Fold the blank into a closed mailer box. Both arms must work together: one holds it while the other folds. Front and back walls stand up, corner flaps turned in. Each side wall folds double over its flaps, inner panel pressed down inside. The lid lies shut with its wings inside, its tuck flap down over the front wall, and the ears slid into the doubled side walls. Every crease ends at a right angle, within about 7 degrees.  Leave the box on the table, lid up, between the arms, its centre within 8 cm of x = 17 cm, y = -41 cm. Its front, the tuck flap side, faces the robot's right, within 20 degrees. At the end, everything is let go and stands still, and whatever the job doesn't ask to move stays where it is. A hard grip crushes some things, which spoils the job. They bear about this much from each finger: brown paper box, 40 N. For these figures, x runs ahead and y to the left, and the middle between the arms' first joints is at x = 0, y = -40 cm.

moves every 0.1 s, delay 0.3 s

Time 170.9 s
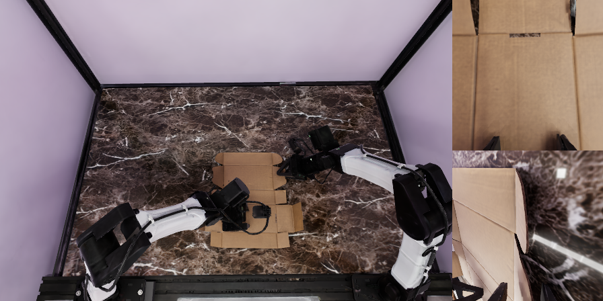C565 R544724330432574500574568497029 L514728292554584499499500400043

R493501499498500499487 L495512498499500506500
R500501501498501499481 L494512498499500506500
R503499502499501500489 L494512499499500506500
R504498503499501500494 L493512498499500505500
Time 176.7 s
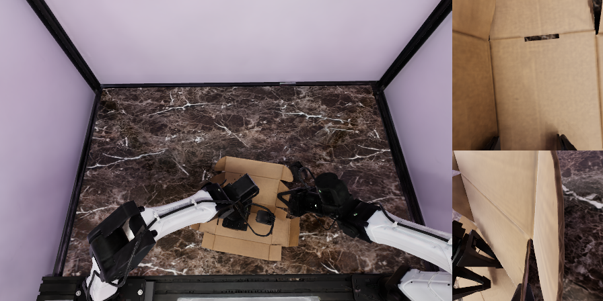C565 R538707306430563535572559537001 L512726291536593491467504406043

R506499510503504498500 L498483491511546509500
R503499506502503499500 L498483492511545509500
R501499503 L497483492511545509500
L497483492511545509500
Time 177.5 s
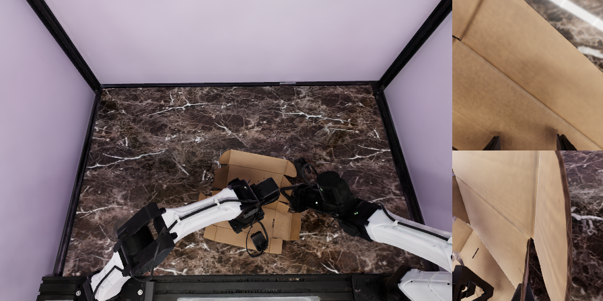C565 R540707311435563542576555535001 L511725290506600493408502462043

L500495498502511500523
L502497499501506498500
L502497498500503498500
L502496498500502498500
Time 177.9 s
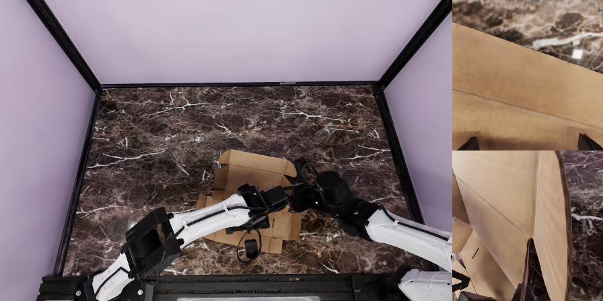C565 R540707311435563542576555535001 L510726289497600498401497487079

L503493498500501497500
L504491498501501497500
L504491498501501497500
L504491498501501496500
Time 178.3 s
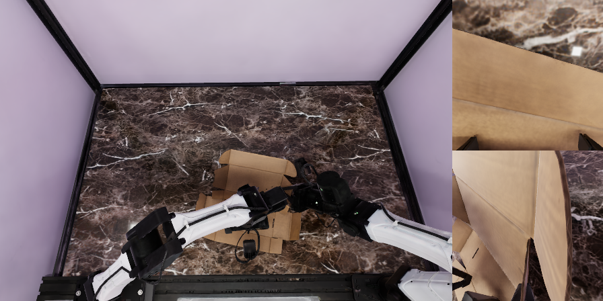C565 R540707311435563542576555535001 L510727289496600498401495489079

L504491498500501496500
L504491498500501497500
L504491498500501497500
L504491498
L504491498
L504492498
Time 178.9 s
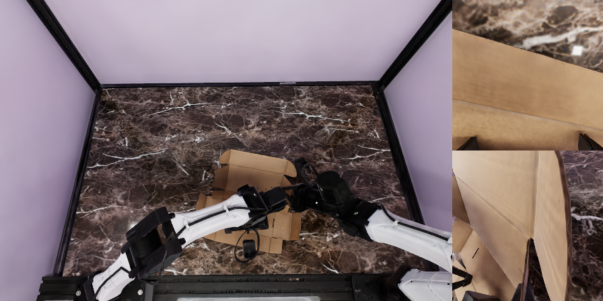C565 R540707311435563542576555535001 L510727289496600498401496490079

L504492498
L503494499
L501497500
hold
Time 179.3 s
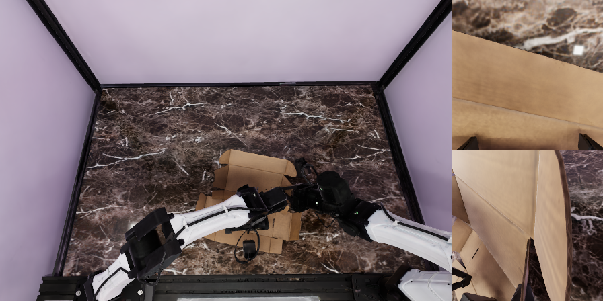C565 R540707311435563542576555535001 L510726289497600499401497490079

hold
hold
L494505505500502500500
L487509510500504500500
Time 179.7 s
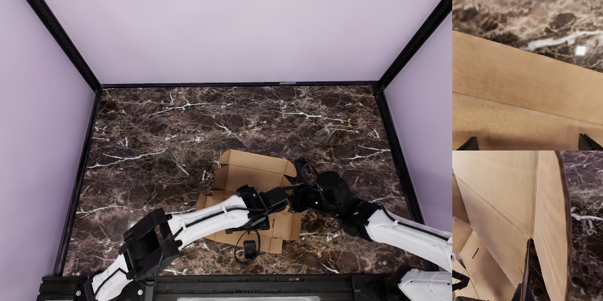C565 R540707311435563542576555535001 L511725289498600498400498490079

L488513510500504500500
L492514509
L498514510
L499516507
R499498495504499499500 L498516506
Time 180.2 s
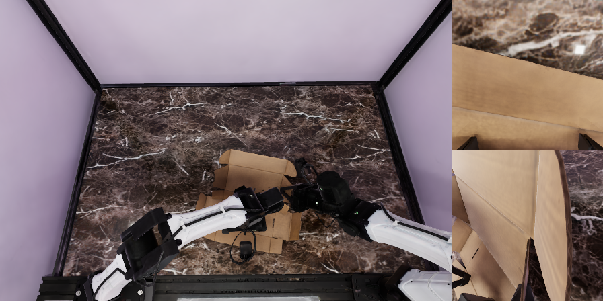C565 R540707311435563542576555535001 L508728289498600497400497495079

R498496490509499498500 L497515505
R497495487510500498500 L496515505
R496493484511499498500 L496514505
R497495486506499499500 L496514505
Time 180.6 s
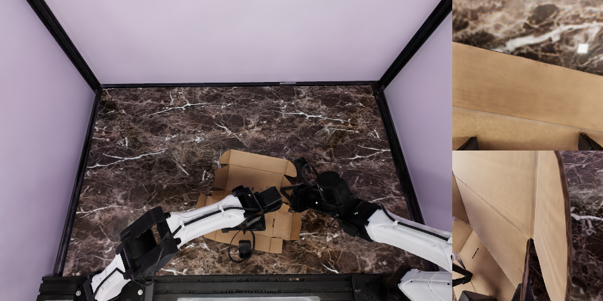C565 R540707311436563544576554535001 L509728289499600498400499496079

R497497487503499499500 L496514505
R497499489498499500500 L496514505
R497500488495499501500 L496514505
R497501488491498503500 L496514504
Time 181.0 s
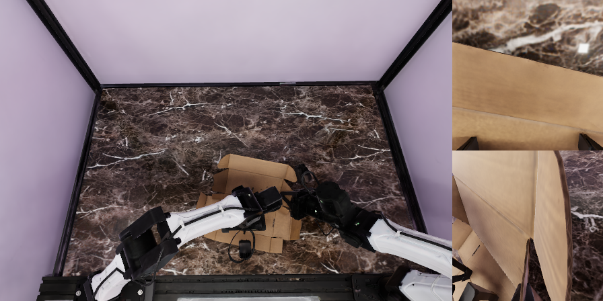C565 R539706307437561548577550539001 L509728289499600498400499496079

R497503487487498503500 L496514505
R497503488488498503500 L496514505
R497502489490498502500 L496514505
R497501491493498502500 L496514505
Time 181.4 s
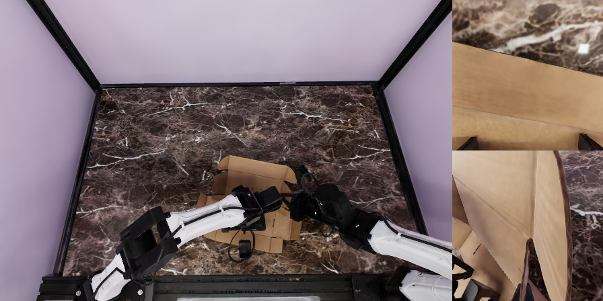C565 R539706305436561547577552537001 L509728289499600498400499496079

R498501492494498501500 L496514504
R498500494495498501500 L496514504
R498500493495498501500 L496514504
R498500494496498501500 L496514505
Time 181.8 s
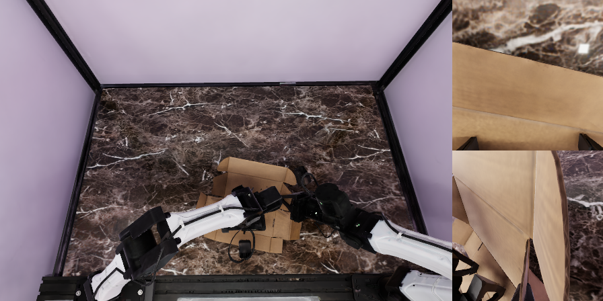C565 R539706304435562544576554535001 L509728289499600498400499496079

R498499496 L496514505
R499498498 L496514505
R499497499 L496514505
R499497500 L496514505
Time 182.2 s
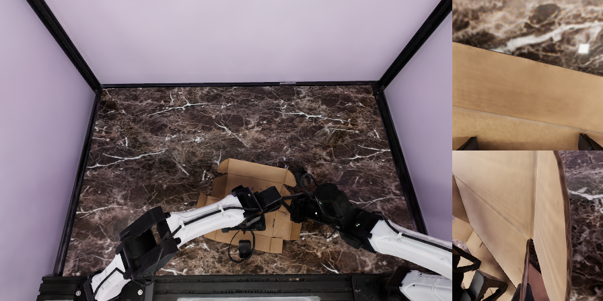C565 R539707303435564541576556533001 L509728289500600498400499496079

R498497501 L496514505
R498497502 L496514505
R498497502 L496514505
R498497502 L496514505
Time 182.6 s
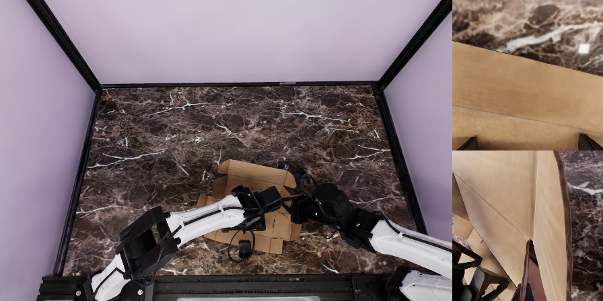C565 R539707302435565539576556533001 L509728289500600498400500496079

R499497502 L496514505
R499497503 L496514505
R499497503502500500527 L496514505
R498497502502500500527 L496514505
R499498502502501500519 L496514505
R502502502 L496514505
R503504502 L496514505
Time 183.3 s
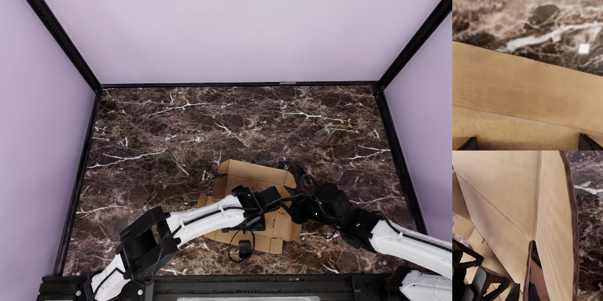C565 R538706302434564539575557534027 L509728289500600498400500496079

R504505501 L496514505
R504505501 L496514505
R504505500 L496514505
R503505500 L496514505
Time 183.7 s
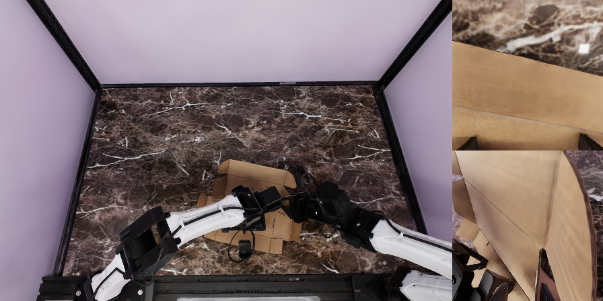C565 R537705303433563540574558535027 L509728289500600498400500496079

R503505499 L496514505
R503505499 L495514505
R502505498 L496514505
R502504498 L496514505
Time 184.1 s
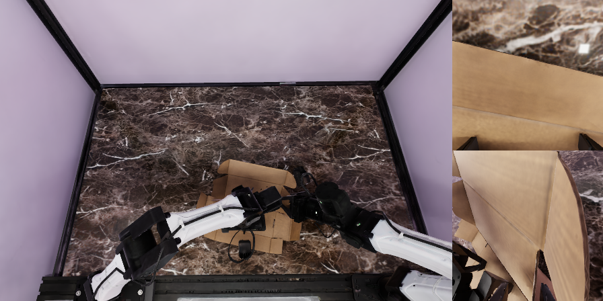C565 R538705303434563541575557534027 L509728289500600498400500496079

R502504498 L496514505
R501504498 L496514505
R501503498 L496514505
R500502499 L496514505
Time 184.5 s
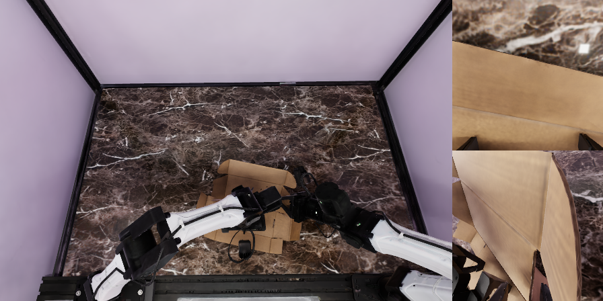C565 R538705303434563541575557534027 L509728289500600498400500496079

L496514505
L496514505
L496514505
L496514505
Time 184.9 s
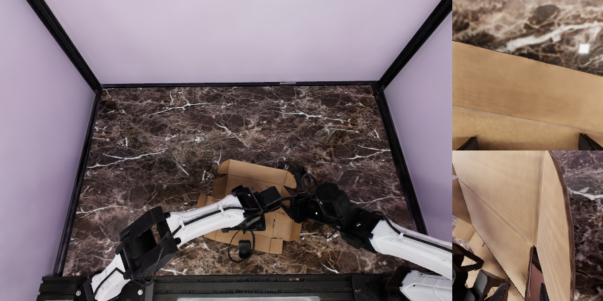C565 R538706303434563541575556534027 L509728289500600498400500496079

L496514505
L496514505
L496504504501498502461
L496494502501498502461
L498485501500499502474
L499476499
L487464502500499502485
L476455505501500501485
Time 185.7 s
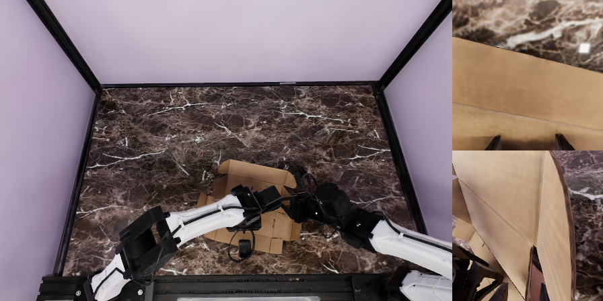C565 R538706303434563541575556534027 L509728289500600498400500496041

R502498499504505500500 L471460506496485497490
R505497499508511499500 L470468506490471493500
R507495499512516498500 L473482503485458491500
R510490502516520499500 L478493500481451489500
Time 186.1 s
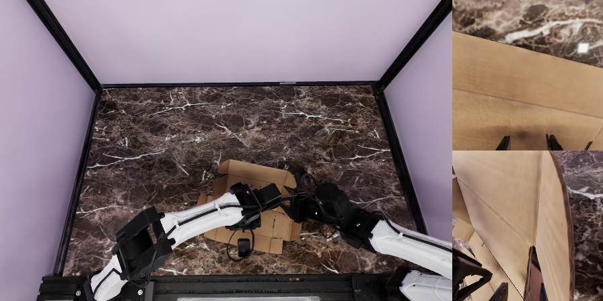C565 R539706303435564541576556533027 L506720290501600498400501495026

R508485508514521497491 L486495498481448487500
R507484512510521494491 L492491500481446484500
R506485513505521490493 L496486503482445482500
R505486513502521488500 L498485505483444481500
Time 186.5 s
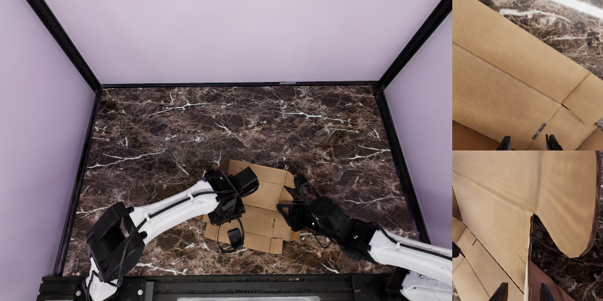C565 R539708299443563553582549530026 L495718292511599487410504456026

R506492510500520485500 L499485506482444482500
R511501505498520482500 L500486506482444481500
R514505503497520480486 L506487507487459485500
R515504503497520479486 L510488507491474489500
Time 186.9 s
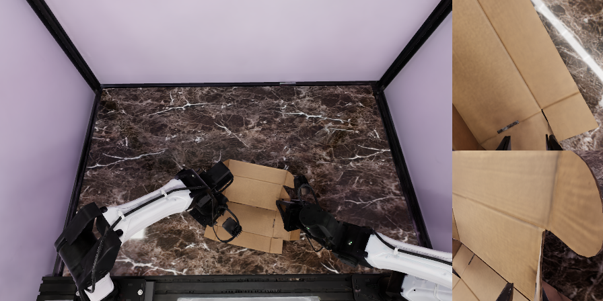C565 R536703301456564563589542519019 L488717291531594483445503417026

R515502503497520479493 L515488508496486492500
R515500503497520479500 L512491505497492494500
R517501501498520478500 L509492503498495496500
R518501500498520478500 L507493502498496497500
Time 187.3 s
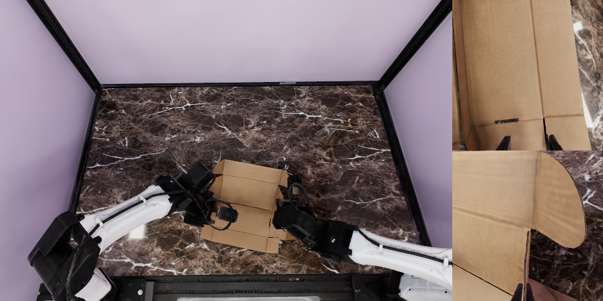C565 R535704302476572565596528504002 L488716292545589487474499403026

R520501499498520477500 L506494501498498497500
R521501498497519477500 L504495502
R522501498498516480500 L504495503
R523500497499512483500 L503496502
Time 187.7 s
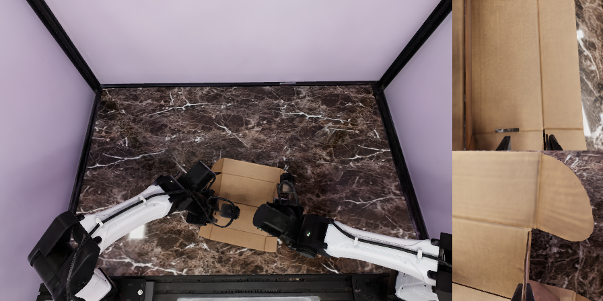C565 R533704303498576565598513488002 L489715292547587487478498402026

R523499496499509486500 L503496503
R521498496499507487500 L502497503
R518497497500505488526 L501498502
R517497498501503490526
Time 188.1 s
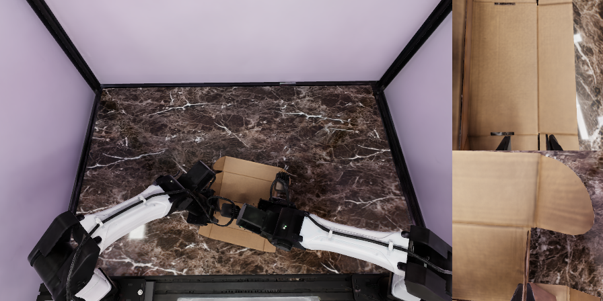C565 R533705303513577562597503476002 L490714292548587487478497402026

R515496498501502491518
R512493500502501493500
R511493500502501493500
R509493501503501494500
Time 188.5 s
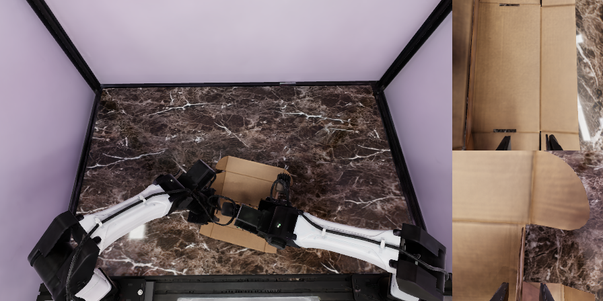C565 R535706302519578560596498473027 L490714292549586487478498402026

R506495501502500496500
R504497501
R500490493
R495480484
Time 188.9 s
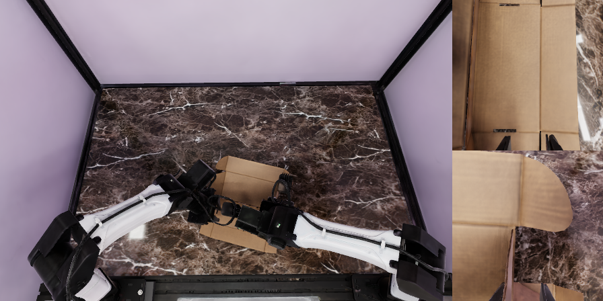C565 R537704302523576561596494472027 L490714292549586487478498402026

R491471476
R490467472
R497475478
R503484485
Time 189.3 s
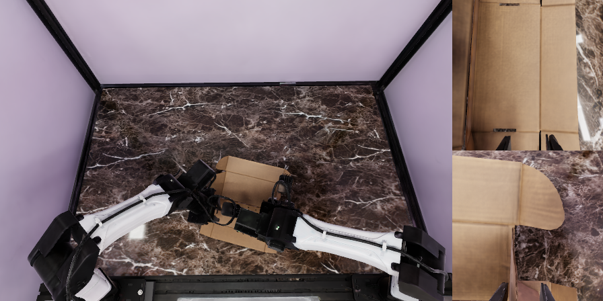C565 R535700299523575562596493473027 L490714292549586487478498402026

R509491493499501499500
R509493498500500501500
R516491509502490513515
R525489518503480524515
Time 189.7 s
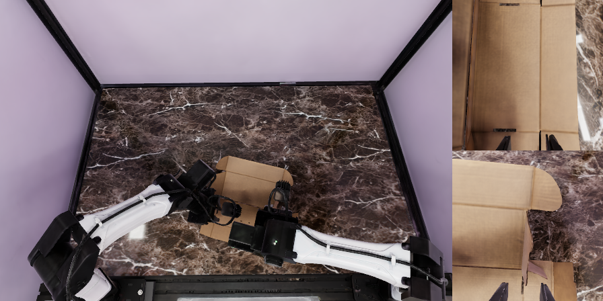C565 R533693293522575562596494473027 L490714292549586487478498402026

R529483527505472535510
R516474536506467544500
R497474537508462547500
R489479534509456544500
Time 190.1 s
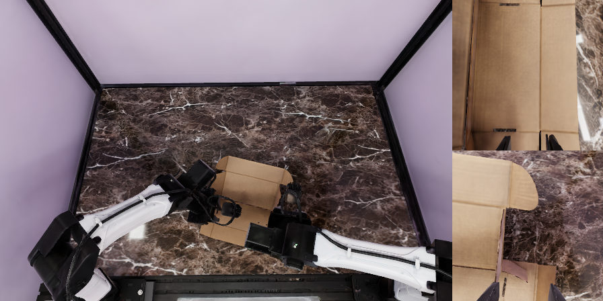C565 R547694295511576564598501482041 L490714292549586487478498402026

R478482521509462533500
R468479510509469523500
R460476498509475516500
R466480496507481512500
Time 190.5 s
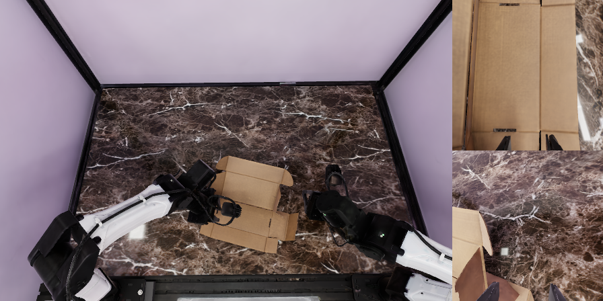C565 R560693307472571564593538499041 L490714292549586487478498402026

R477485497506487509500
R481487498505489508500
R485489499505492507500
R489491499504494506500
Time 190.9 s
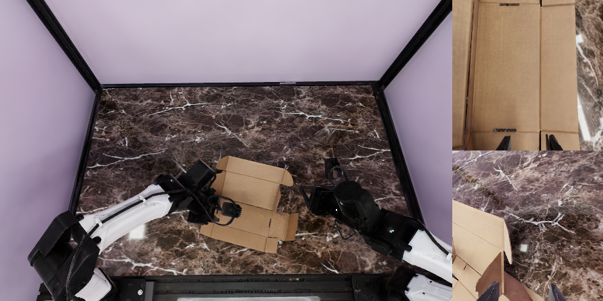C565 R554690307457566561588545514041 L490714292549586487478498402026

R493492500503497505500
R496493501502499504500
R498494501
R500498501
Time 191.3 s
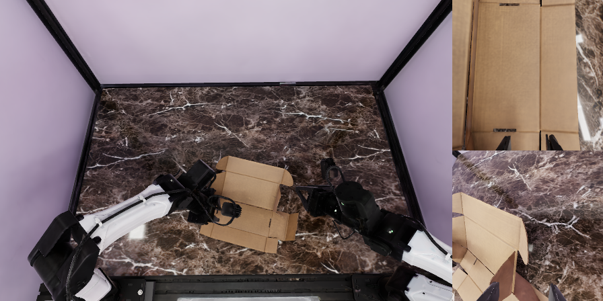C565 R551688307450562560585548522041 L490714292549586487478498402026

R502501501
R502502500
R502502500
R502502500
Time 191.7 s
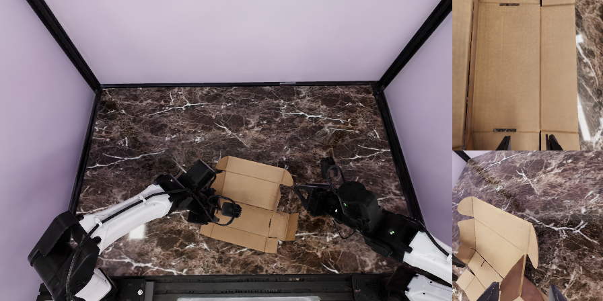C565 R550687307448560561584550523041 L490714292549586487478498402026

R502502500
R501502500
R501502500
R501502500
R501502500
R496506503495503500507
R492510507490506501507
R486516514491506501505
R481516520494504501500
R479514524499502502500
R476510528502501503500
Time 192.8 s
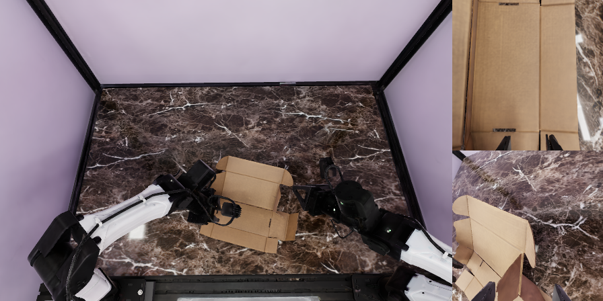C565 R549691308450564558585551517048 L490714292549586487478498402026

R479499524504502503500
R482489519504502503500
R487482514504505499481
R491482512503508495481
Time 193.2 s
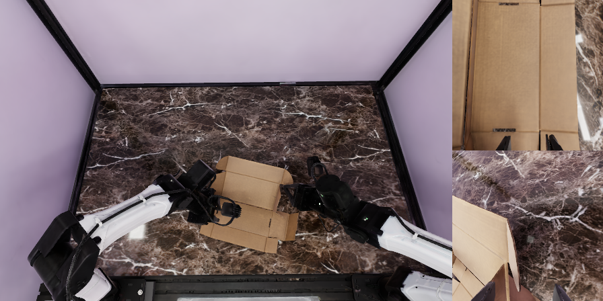C565 R545701312454570555587548512048 L490714292549586487478498402026

R493489509500510490476
R498497505498511487488
R503502503497512485492
R506503502497513484500
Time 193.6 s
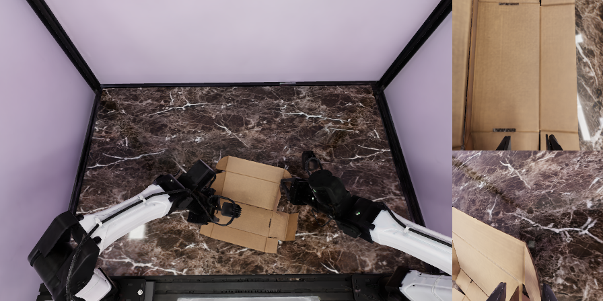C565 R540696315456568558587548511026 L490714292549586487478498402026

R507502502496514482487
R507501503496515480487
R507501503496516479492
R509502501496516478500
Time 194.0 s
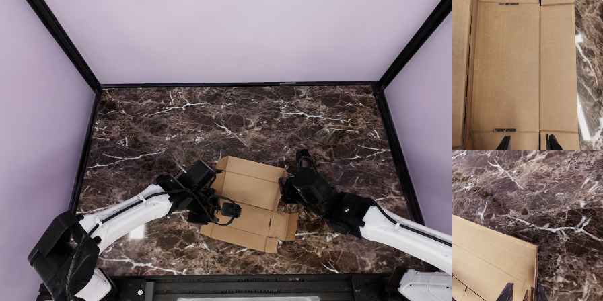C565 R539696315469575559593537501014 L490714292549586487478498402026

R512503500495516476500
R513503499495516476500
R514502498495517476500
R515501497496516475500
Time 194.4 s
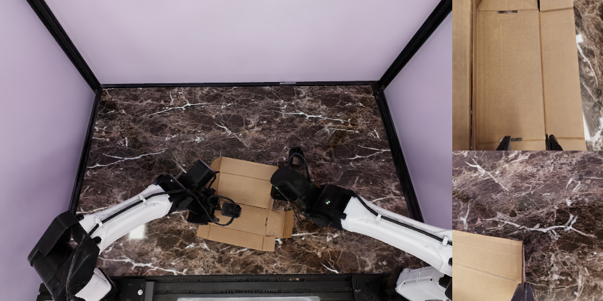C565 R536695316488581558597523488002 L490714292549586487478498402026

R516501496496514477500
R517500496497512480500
R518499495499508484500
R518498495500505487500
